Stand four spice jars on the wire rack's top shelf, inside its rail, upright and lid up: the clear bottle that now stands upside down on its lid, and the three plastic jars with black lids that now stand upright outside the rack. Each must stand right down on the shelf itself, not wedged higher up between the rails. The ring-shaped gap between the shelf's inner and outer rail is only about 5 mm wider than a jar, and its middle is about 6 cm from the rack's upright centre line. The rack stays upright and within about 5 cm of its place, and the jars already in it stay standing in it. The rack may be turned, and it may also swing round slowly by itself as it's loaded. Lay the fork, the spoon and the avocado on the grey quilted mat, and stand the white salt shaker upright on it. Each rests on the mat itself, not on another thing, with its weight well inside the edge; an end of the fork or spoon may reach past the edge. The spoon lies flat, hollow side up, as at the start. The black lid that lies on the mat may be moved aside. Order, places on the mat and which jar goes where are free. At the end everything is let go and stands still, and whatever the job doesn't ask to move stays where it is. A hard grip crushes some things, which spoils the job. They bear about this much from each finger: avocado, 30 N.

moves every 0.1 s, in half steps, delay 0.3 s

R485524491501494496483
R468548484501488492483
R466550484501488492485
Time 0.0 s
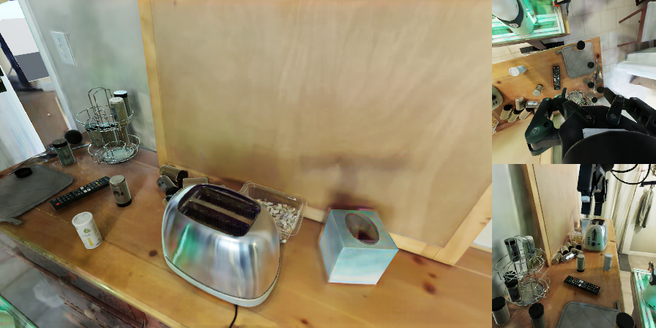C535 R358549394483597516423477560085e347497267

R459560479504486489495
R458564474506484489500
R452570471508480487500
R462556475508484489500
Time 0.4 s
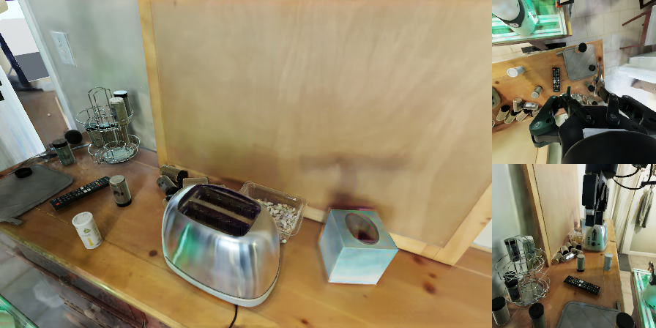C535 R353557393486598513419481556069e347498265

R460558475508484491500
R458562474508484491500
R452570473508482491500
R461558479507484493500
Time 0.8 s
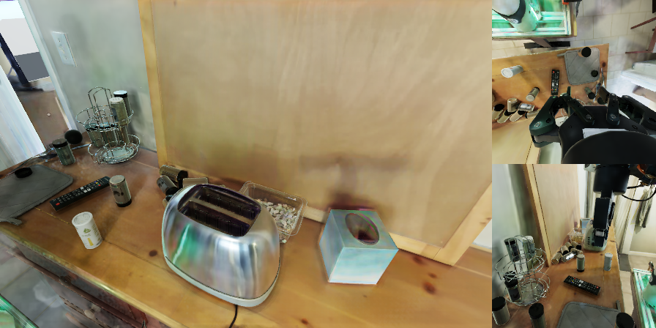C535 R347566390490599513414485549069e347500261

R459558479508484491500
R457560478508482491500
R450570475508480491500
R459556479505484493500
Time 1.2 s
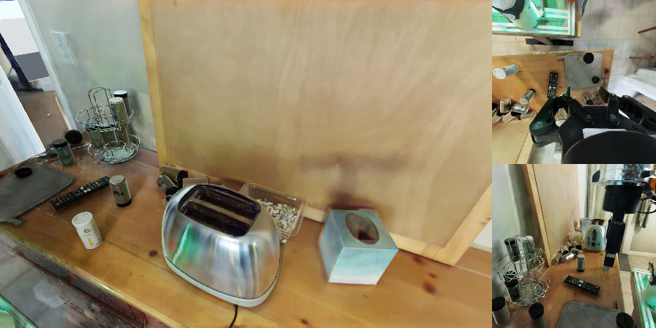C535 R340576386495599514410490541069e347503257

R459558479506484491500
R461558481507484493500
R459560480507484493500
R461556481505486493500
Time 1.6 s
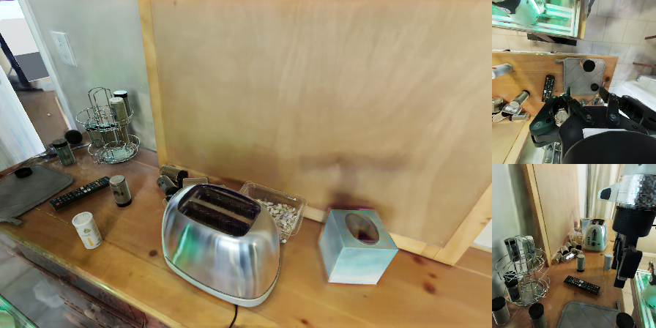C535 R334586383499599514406494533069e348504255

R474538487505490495500
R477530490505492497500
R479526494504494499500
R477526494504494499500
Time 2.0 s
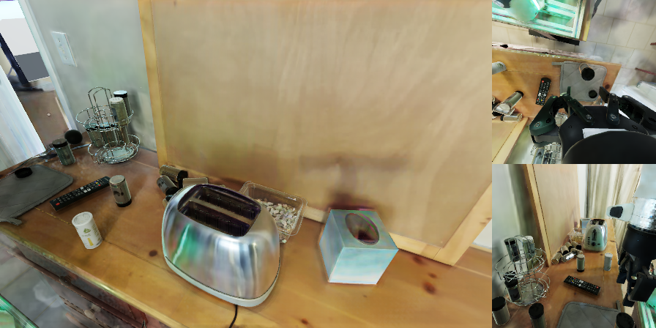C535 R329594380502599516404498526069e349505254

R477524494502494498500
R479522494
R480520497502496500500
R480520497
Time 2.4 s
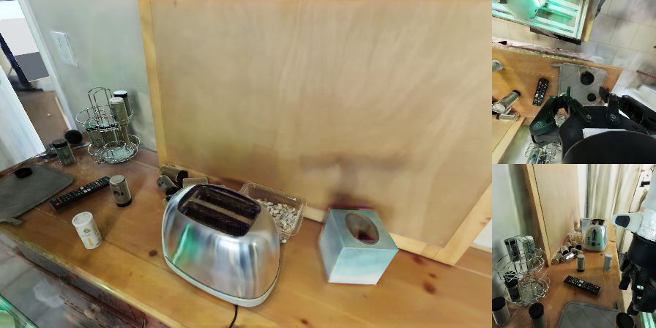C535 R327597379504599517403500523069e349505254

R480520497502498500500e492504499
R482518497e490504498
R486512498
R492506501
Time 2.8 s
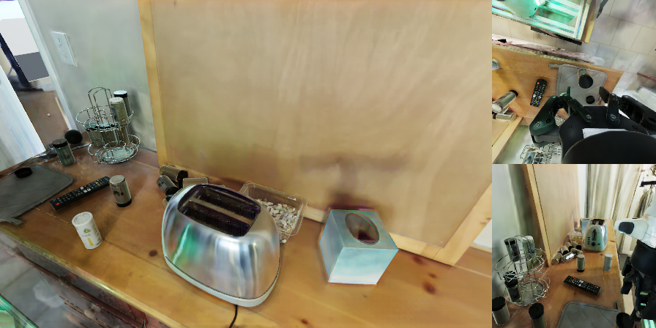C535 R326599378504599517402501521069e349505254

R495504503
R495502505
R495502505
R497502504
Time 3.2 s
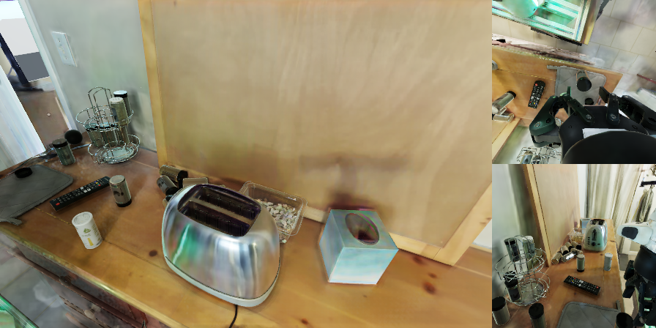C535 R324601377505599517402501520069e349505254

hold
hold
R504498503
R504498503
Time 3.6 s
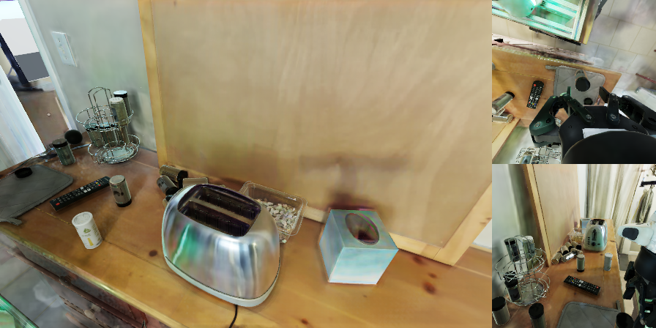C535 R323601378504598517402500521069e348505254

hold
hold
hold
hold
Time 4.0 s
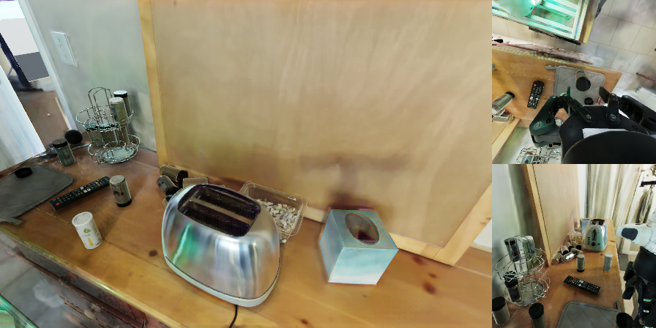C535 R324601378504598517402500521069e348505254

R500512502
R499526504
R499540506
R499550506
R499556506
R499556508
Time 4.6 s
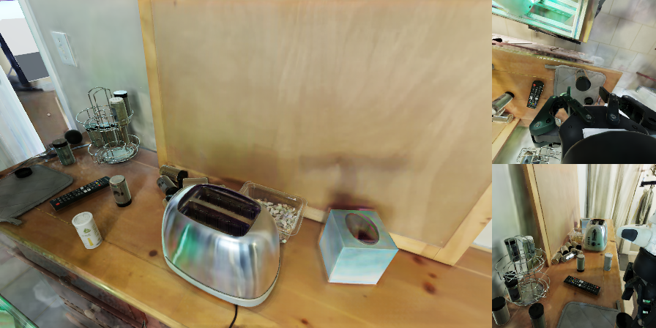C535 R324603378504598519402500521069e347504255

R497550506
R497542506
R495528503
R496518501
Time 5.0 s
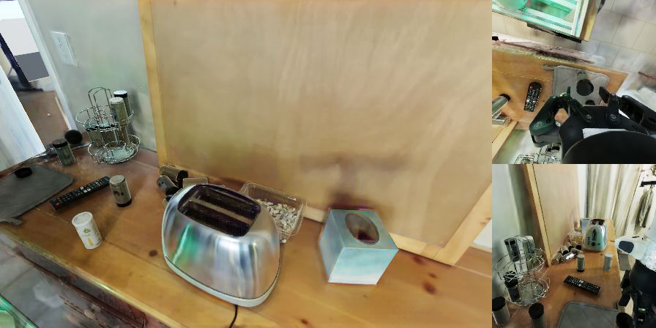C535 R324610380505598519402501522069e346502259

R496510499
R496506499
R496504499498498502460
R496502499500498502460
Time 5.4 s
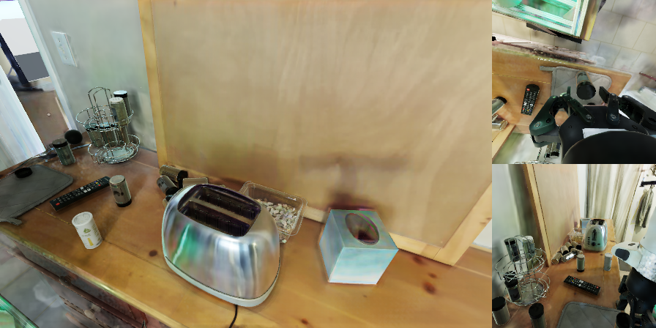C535 R324613380505598518402501522069e346500262

R496502499500498500460e496502499
R496500499500498500460
R498498500500498500460
R500498500500498500460
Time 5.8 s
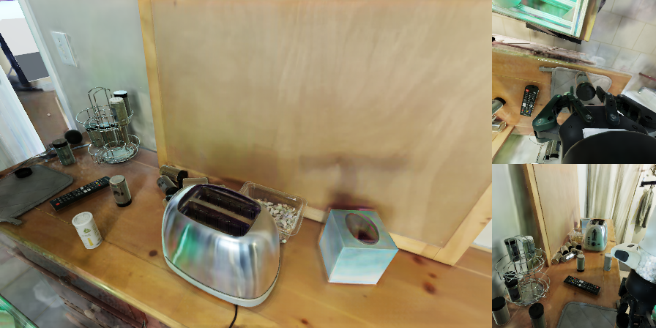C535 R324613380504598518402500522047e346500263

R500498500500500500460
R500498500500500500460
hold
hold
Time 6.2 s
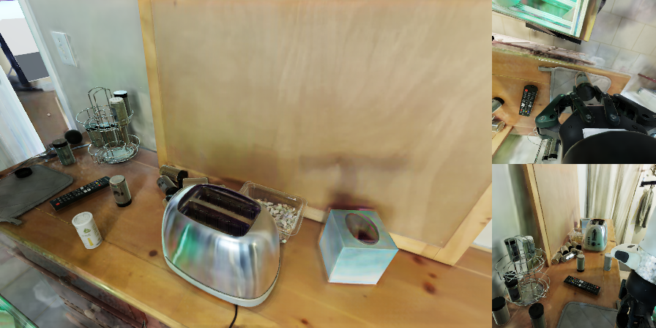C535 R324613380504598518402500521045e346500263

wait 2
R506466501
R513434504
R538398517500498500490
R564374528
R591368538500496498490
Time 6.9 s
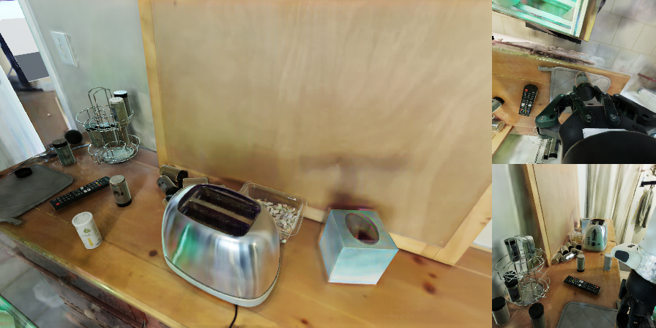C535 R324612380503598518402500521045e345501261

R606370543499496496490
R615382551497494495490
R618394557495494495490
R608416558494496497490
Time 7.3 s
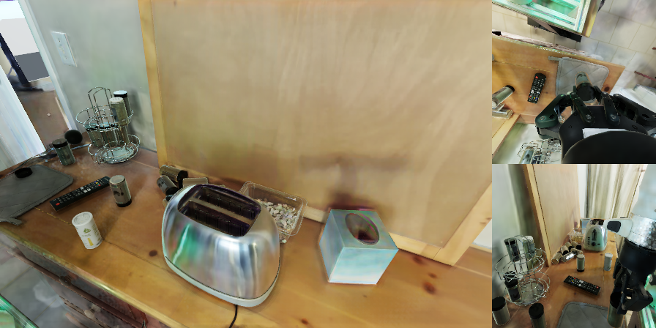C535 R335592387502598520402498519045e344503258

R595436558492496497490
R583450557492496499490
R561468543492498499490
R561474545492498499490
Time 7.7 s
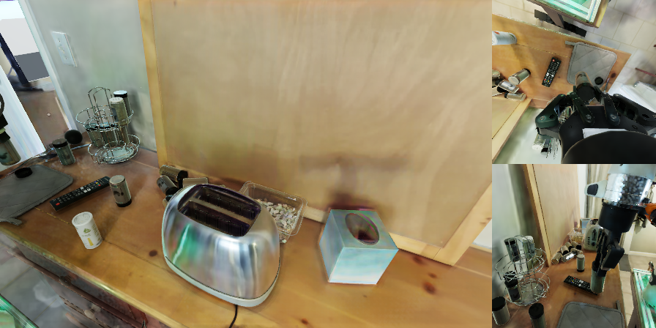C535 R349579395502598521401499516045e343501262

R566476550492498497490
R577472558492498497490
R566478550492498497490
R567482555492498499490
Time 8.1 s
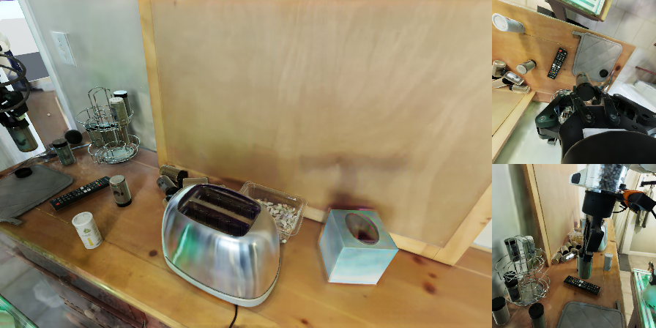C535 R357574402502598521401499515045e344497270

R571484559492498497490
R578482567492498497490
R567486557492498497490
R568486561494498499490
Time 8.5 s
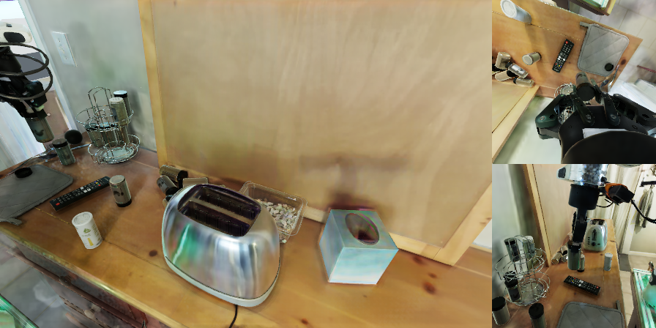C535 R365571410502598520401499514045e346493278

R572486564494498497490
R581484569494498497490
R569488557494500497490
R571490559494500497490
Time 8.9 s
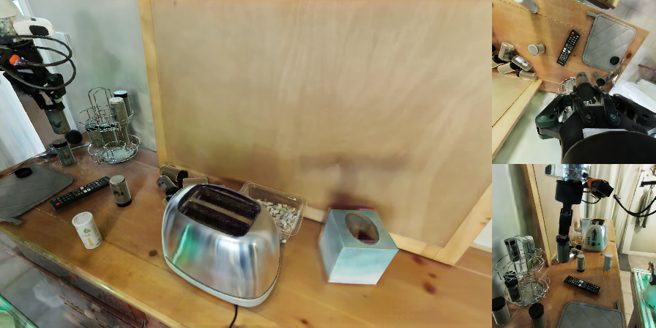C535 R373568418501598520401498513045e350490287

R571490559492498497490
R571488557493498495490
R566490552492498497490
R554496538492500497490
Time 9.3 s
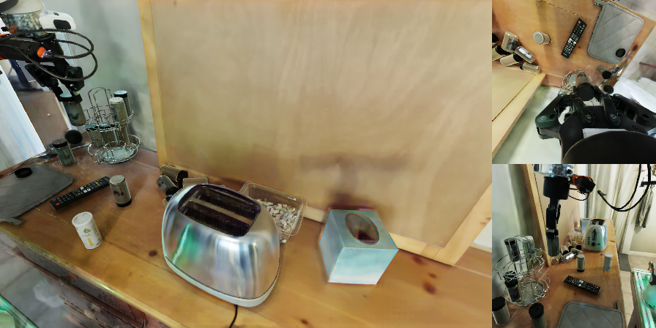C535 R381566427501598520401498513045e355489296

R541504534492500497490
R531510530493500495490
R524512527493500495490
R522514524493500495490
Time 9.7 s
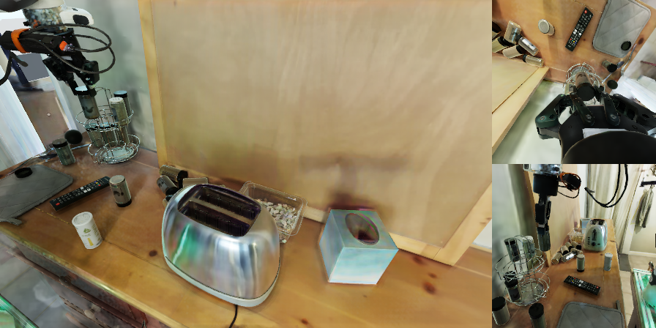C535 R386564432500598520401498512045e358488302

R518514524493500495490
R518512524493500495490
R516512523495502495490
R516514523495502493490
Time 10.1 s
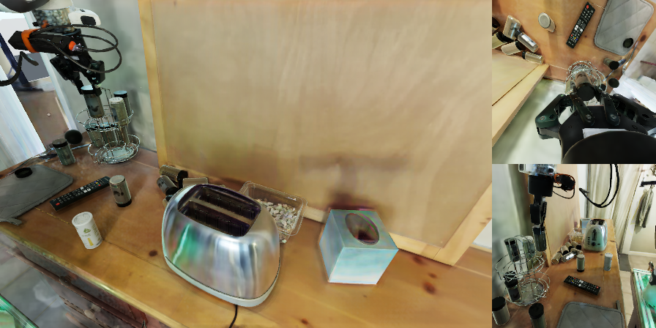C535 R387565436500598520401497511045e360488306

R515512517495502493490
R514510513495502493490
R515508509495504493490
R515508507495504493490
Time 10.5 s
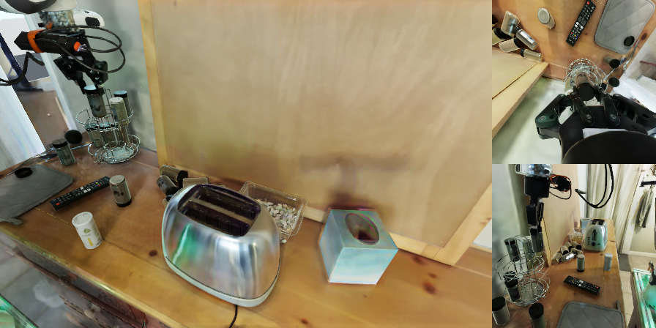C535 R387566438499598519401497511045e362488308

R515508505495504493490
R515508505495504493490
R509508504495504495490
R504506503
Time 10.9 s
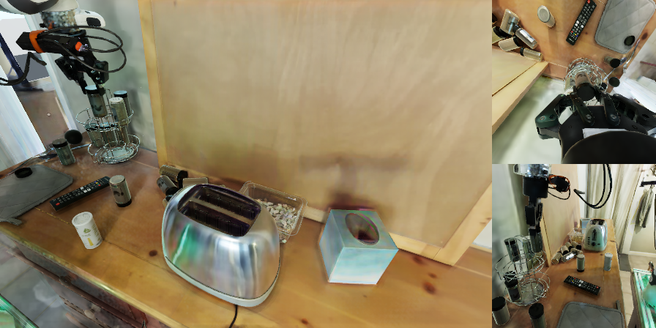C535 R388566439500598519401498510045e362488310

hold
hold
hold
R503498496
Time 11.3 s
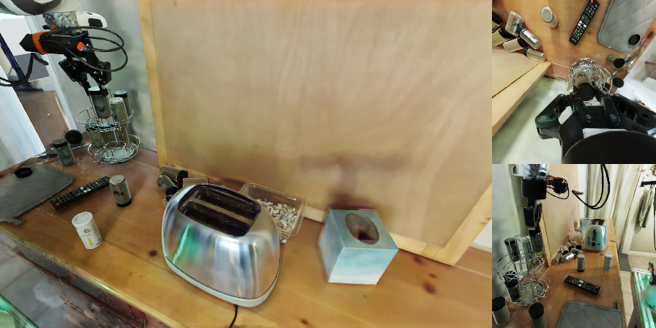C535 R389567440503599517401500512045e363488311

R503498496
hold
hold
hold
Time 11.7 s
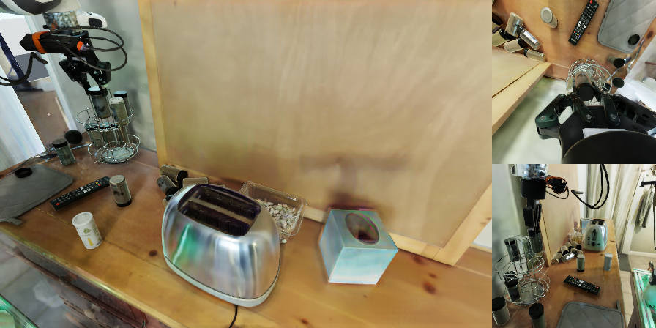C535 R389567440502599516401500512045e363488311

hold
R498506498
R496512497
R497516495
R497516495
R499516496
R498514498
R500512498
R500508500
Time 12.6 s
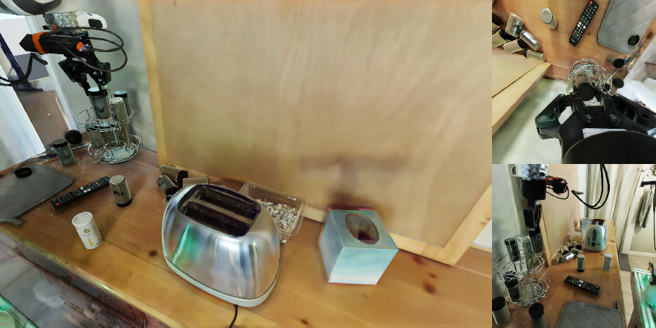C535 R389568439502599516401500512045e363488311

R500504502
hold
hold
R500504500
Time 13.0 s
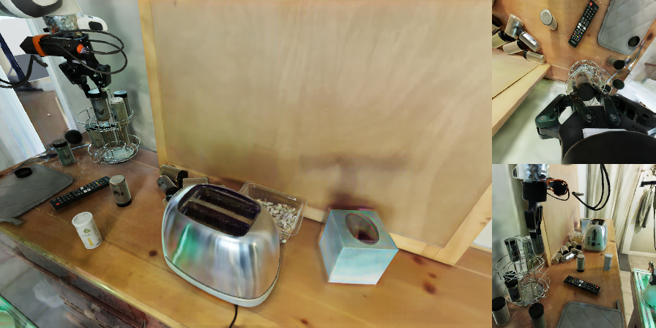C535 R389569439502599516401500512045e363488311

R498510500
R498514498
R498516498
R498518498
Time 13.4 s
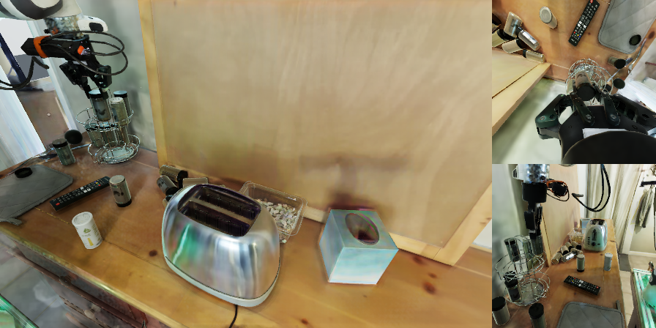C535 R389570439502599517401500512045e363488311

R498516500
R498516500
R498518500
R498516502
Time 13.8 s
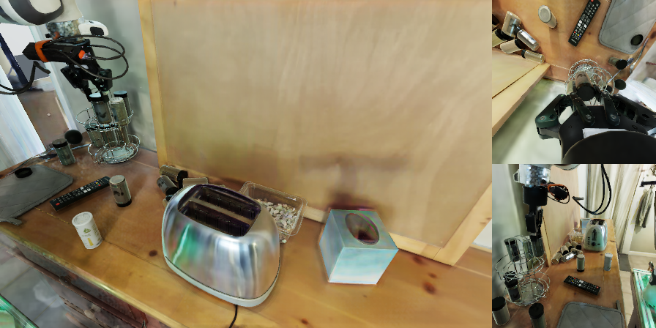C535 R389573439503599517401501512045e363488311

R500518502
R500518502
R499518504
R499520504
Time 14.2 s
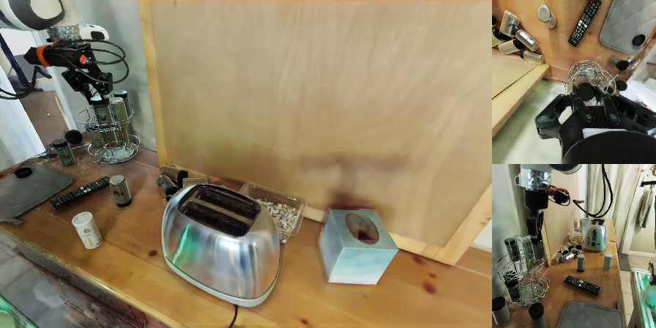C535 R389575439503599517401501512045e363488311

R499522504
R499520504
R497514504
R497510504
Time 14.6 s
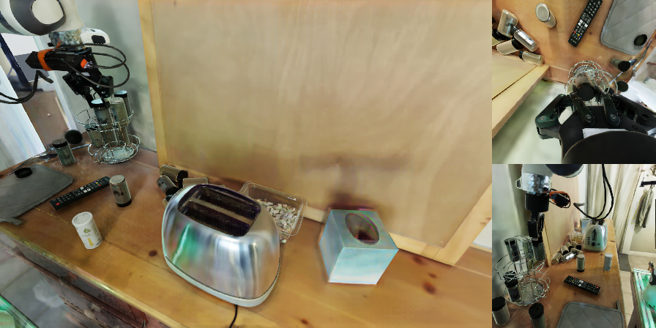C535 R389577438503599517401501512045e363488312

R497510504
R497510504
R497510504
R497510504
R497510504
R497510504
R500510502
R500508502
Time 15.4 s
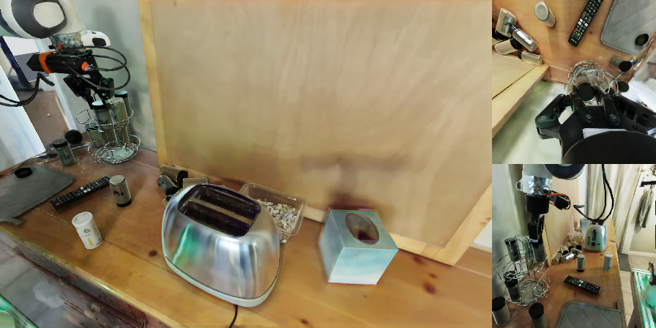C535 R389578439503598517401501512045e363488312

R502508502
R502508502
R502508502500500500514
R502508502500500500510
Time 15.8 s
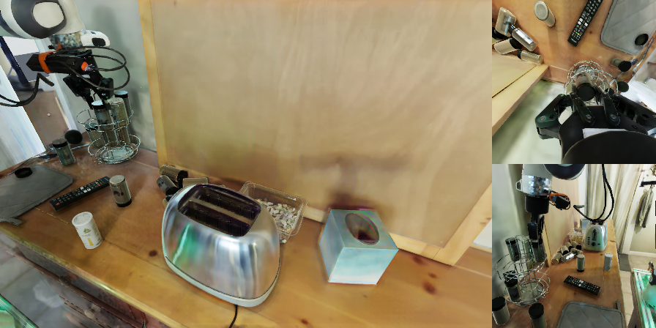C535 R389578439503598517401501512045e364488312

R502508500500500502510
R502506500500500500505
R504494501
R504486499
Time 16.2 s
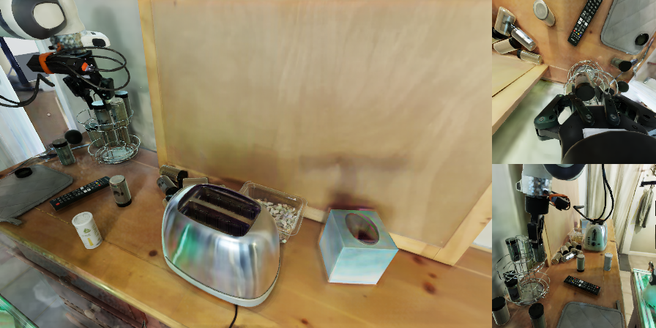C535 R388580439502599517401500512055e364488313

R502484498
R503486496
R503486496
R503490496
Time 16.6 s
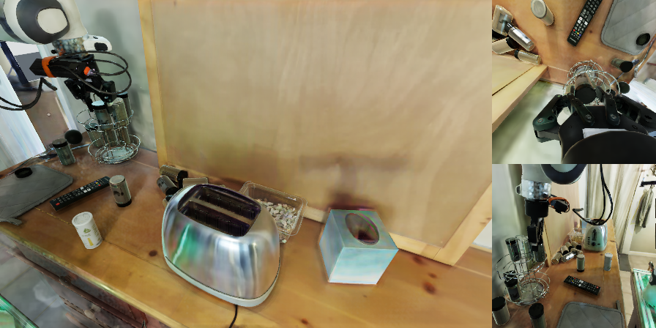C535 R388581439502599517401500512055e364488313

R503496496
R501468492
R500438490
R471436481496506501514
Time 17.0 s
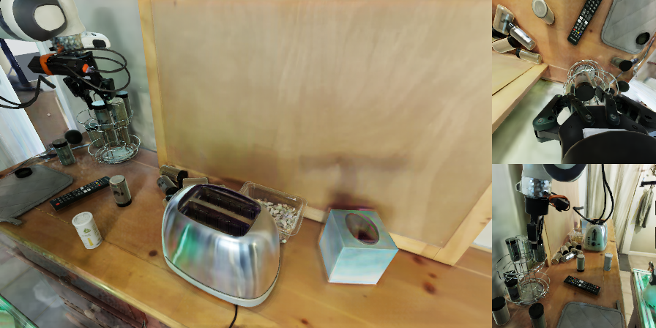C535 R389579439503598518401501512055e363488312

R442446473498512502514
R426468469497514504512
R411496466497516504500
R403518462497518504500
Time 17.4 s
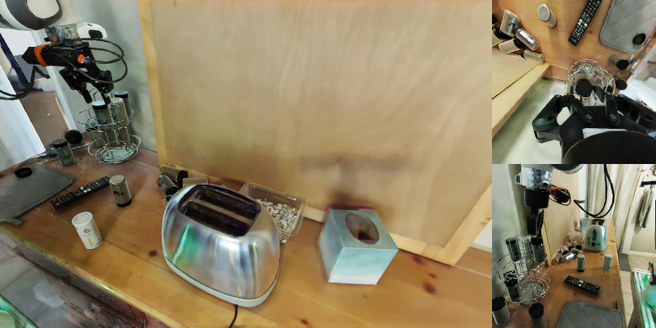C535 R387571438504598518401502514066e362488309

R399532460497520506500
R421530466499518506500
R422534470501518504500
R421538476501520504500
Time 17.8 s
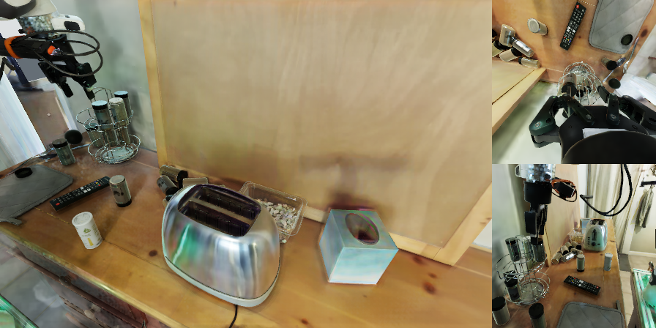C535 R375570434506598517402502521069e358488305

R410544478503524505500
R424538484503518505500
R428546491503520505500
R433556498503524505500
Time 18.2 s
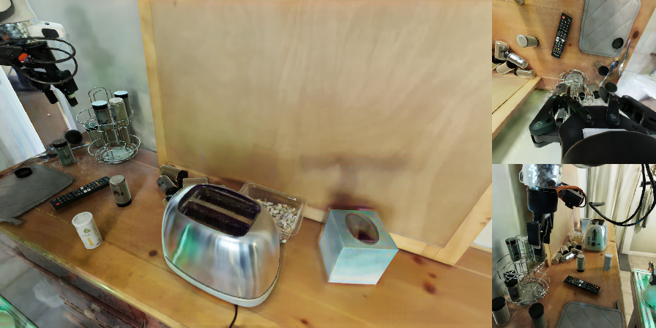C535 R364575430508599515405503530069e355488302

R430568506503526505500
R444560508501520504500
R452568520501520504500
R462572530501522504500
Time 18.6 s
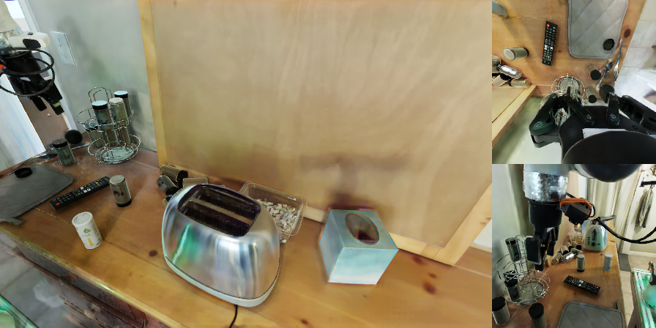C535 R354581429509598516408502540069e354488303

R465576534502522502500
R468576533499520504500
R475556526499514504500
R479546527499512504500
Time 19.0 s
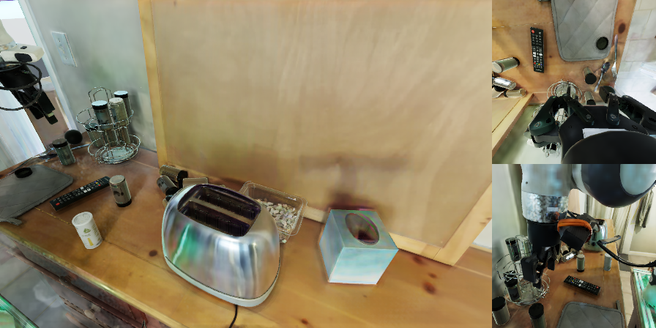C535 R349590431511598516413502549069e355489308

R481536527501510504500
R481530527501510504500
R481528525501510504500
R482526523499508504500
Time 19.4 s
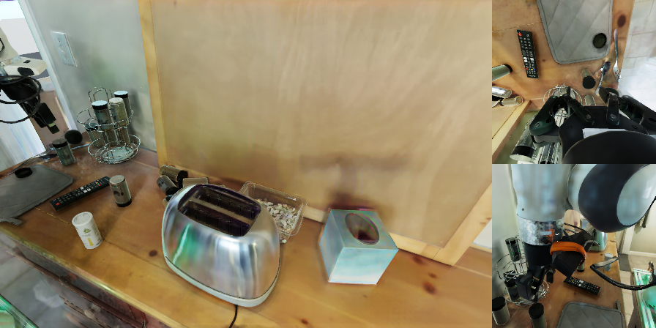C535 R346597433512598515416502554069e357489314

R482524523499508504500
R482524523499508504500
R482524523501506504500
R484522522501506504500
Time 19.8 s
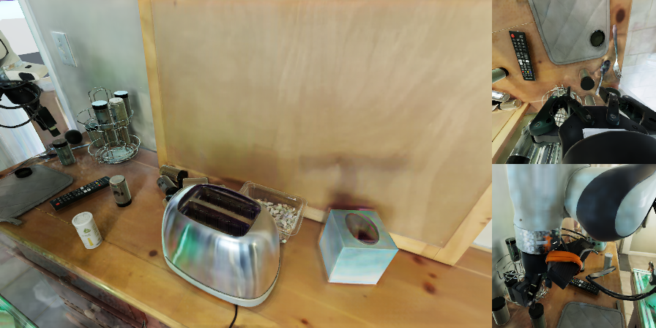C535 R345601434512598514418502557069e359489317

R485518518
R487512514
R488508512
R488506512
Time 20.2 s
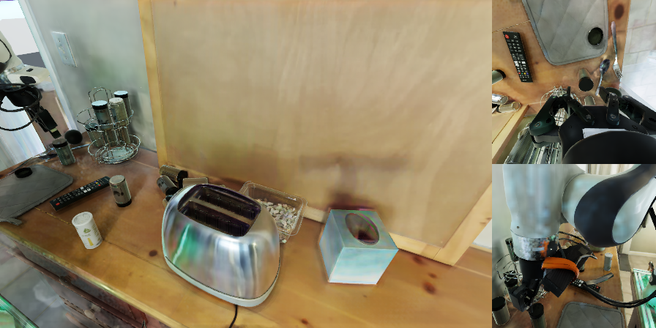C535 R344603436512598515420501559069e360490320

R488506512
R490508510
R493506507
R495504503
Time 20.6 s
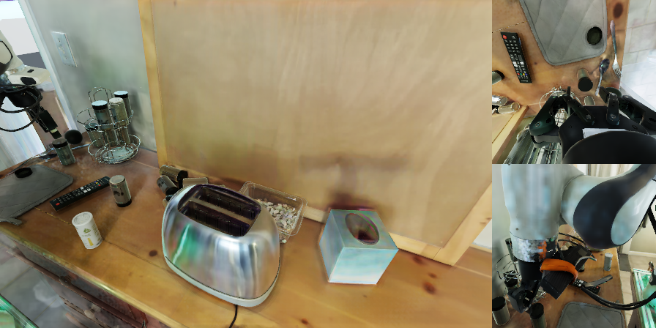C535 R344603437512598515420501560069e361490321

hold
hold
hold
hold
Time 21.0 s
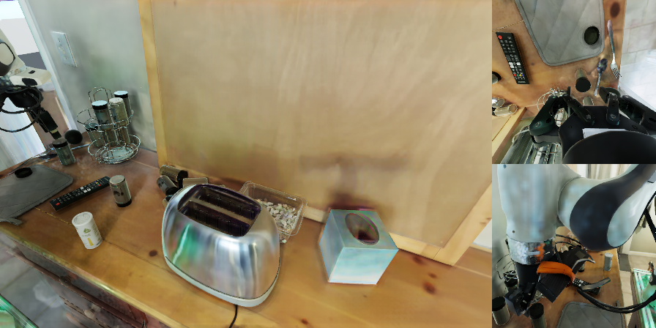C535 R343604438511598514420500560069e361491323

R502516500
R504534503
R505550505
R505564505
R506562503
